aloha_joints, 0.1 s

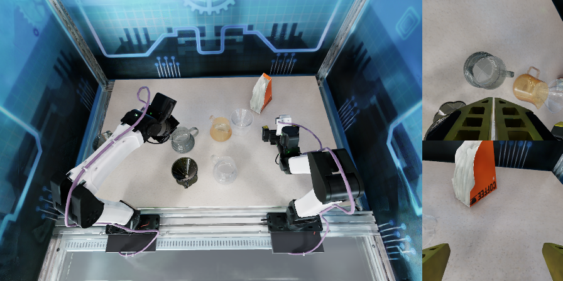R joints 6 89 21 44 9 -3, 381 -289 88, 91 -5 -41, -1 -99 11, 93. L joints -30 81 73 -54 -11 -72, 311 156 208, 50 -7 -86, 59 -70 40, 2. Camera -157 -12 941, 49 2 -87, -1 -100 -2
[-0.532, 1.408, 1.282, -0.936, -0.189, -1.264, 0.03, 0.105, 1.551, 0.363, 0.761, 0.158, -0.057, 1.00]

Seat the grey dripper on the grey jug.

[-0.441, 1.338, 1.199, -0.932, -0.169, -1.280, 0.11, 0.105, 1.551, 0.363, 0.761, 0.158, -0.057, 1.00]
